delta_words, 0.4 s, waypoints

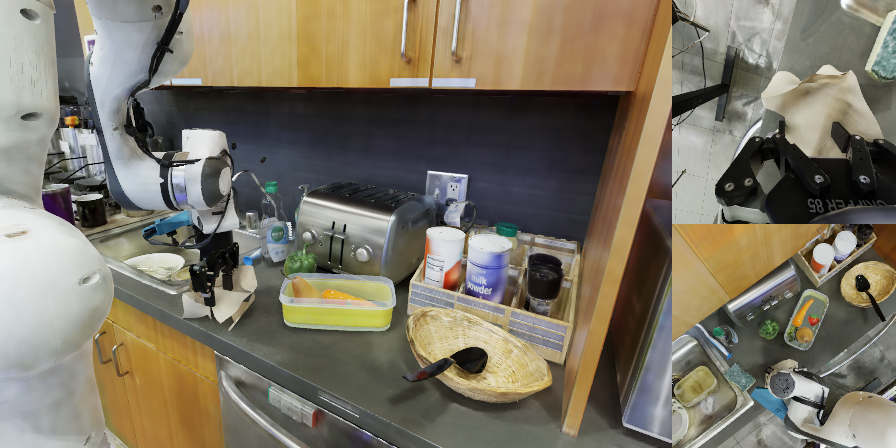R -241 411 707, 0 100 1, 28 -1 96, 64. Camera 455, 1 33 94, 100 -2 0

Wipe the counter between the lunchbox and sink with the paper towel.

R left 3 up 3 near 14 tipnear 1 open 1
